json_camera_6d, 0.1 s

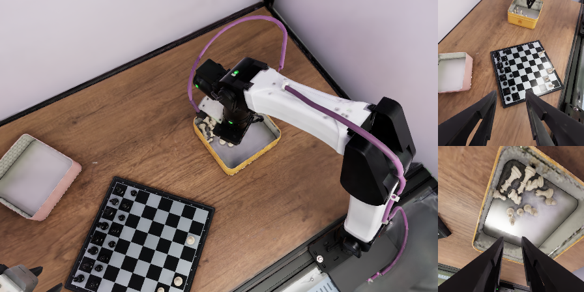R 35 -31 721, -2 33 94, 48 -82 30, 27. L -304 238 490, 37 -25 89, 83 52 -19, 43. Camera 750, 2 -34 -94
{"right": {"position": [0.035, -0.031, 0.721], "rotation": [-0.877, -0.457, 0.147, 0.480, -0.824, 0.301], "gripper": 0.027}, "left": {"position": [-0.304, 0.238, 0.490], "rotation": [0.417, -0.814, -0.404, 0.831, 0.522, -0.193], "gripper": 0.043}}

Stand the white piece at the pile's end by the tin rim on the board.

{"right": {"position": [0.035, -0.027, 0.730], "rotation": [-0.884, -0.442, 0.156, 0.468, -0.825, 0.316], "gripper": 0.028}, "left": {"position": [-0.304, 0.238, 0.491], "rotation": [0.417, -0.815, -0.403, 0.831, 0.522, -0.195], "gripper": 0.043}}
